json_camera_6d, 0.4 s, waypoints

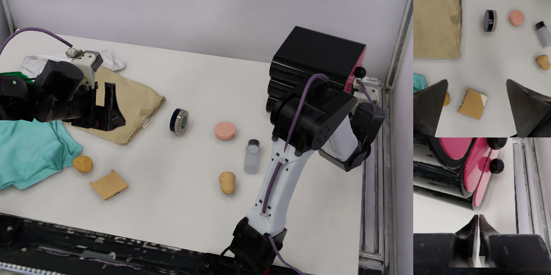R 336 -24 1433, 10 -42 90, 98 19 -2, 3. L -225 -47 1297, 50 -12 86, 86 17 -48, 84. Camera 1048, 0 -72 -70
{"right": {"position": [0.336, -0.024, 1.433], "rotation": [0.163, -0.885, -0.436, 0.981, 0.190, -0.020], "gripper": 0.003}, "left": {"position": [-0.225, -0.047, 1.297], "rotation": [0.084, -0.978, -0.192, 0.861, 0.168, -0.481], "gripper": 0.084}}

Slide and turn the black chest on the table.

{"right": {"position": [0.364, -0.077, 1.461], "rotation": [0.031, -0.838, -0.544, 0.995, 0.076, -0.062], "gripper": 0.002}, "left": {"position": [-0.225, -0.047, 1.297], "rotation": [0.084, -0.978, -0.192, 0.861, 0.168, -0.481], "gripper": 0.084}}
